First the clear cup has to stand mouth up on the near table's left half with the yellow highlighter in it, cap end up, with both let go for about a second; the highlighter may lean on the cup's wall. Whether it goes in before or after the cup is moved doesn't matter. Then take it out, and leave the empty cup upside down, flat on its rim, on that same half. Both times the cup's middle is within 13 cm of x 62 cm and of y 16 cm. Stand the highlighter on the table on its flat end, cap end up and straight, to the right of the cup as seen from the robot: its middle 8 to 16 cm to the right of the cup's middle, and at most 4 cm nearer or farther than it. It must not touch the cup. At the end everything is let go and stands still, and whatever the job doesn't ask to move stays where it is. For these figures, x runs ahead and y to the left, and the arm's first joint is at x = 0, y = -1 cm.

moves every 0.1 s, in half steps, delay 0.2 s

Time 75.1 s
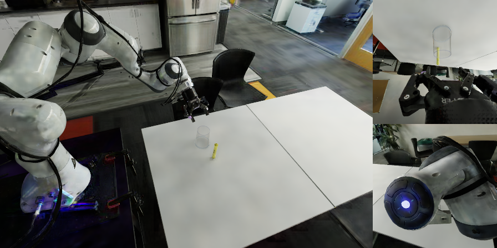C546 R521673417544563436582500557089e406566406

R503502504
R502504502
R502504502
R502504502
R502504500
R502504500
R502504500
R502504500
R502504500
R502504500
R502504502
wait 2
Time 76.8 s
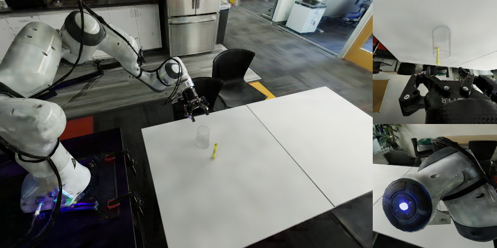C546 R521673418544563436582500557089e406567406

hold
hold
hold
hold
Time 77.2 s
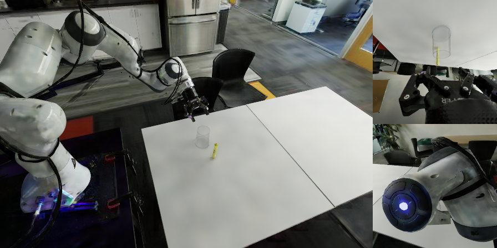C546 R521673418544563436582500557089e406567406

hold
hold
hold
hold
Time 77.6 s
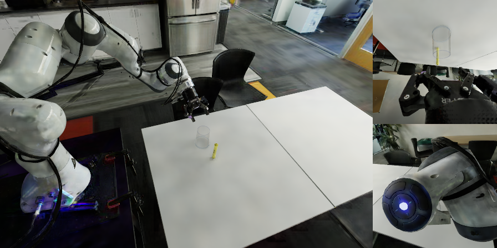C546 R521673418544563436582500557089e406567406

hold
hold
hold
hold
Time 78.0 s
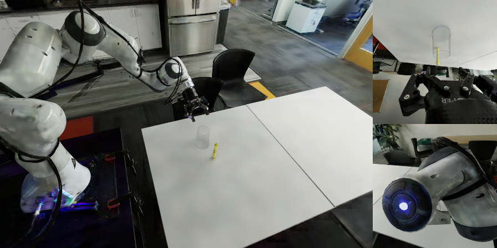C546 R521673418544563436582500557089e406567406

done
